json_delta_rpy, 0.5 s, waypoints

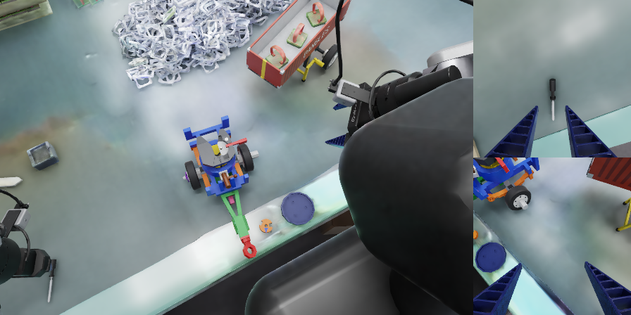R 312 -224 153, 40 40 -82, 71 -71 0, 91. L 354 516 61, 4 -2 -100, -45 -89 0, 40. Camera 92 151 918, 31 -17 -94, -48 -88 0

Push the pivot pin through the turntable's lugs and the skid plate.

{"right": {"position": {"x": -0.1, "y": -0.1, "z": 0.0}, "rotation": {"roll": 0.0, "pitch": 0.0, "yaw": 0.1}}, "left": {"position": {"x": 10.1, "y": -6.1, "z": -8.4}, "rotation": {"roll": 0.7, "pitch": 2.4, "yaw": -0.5}}}
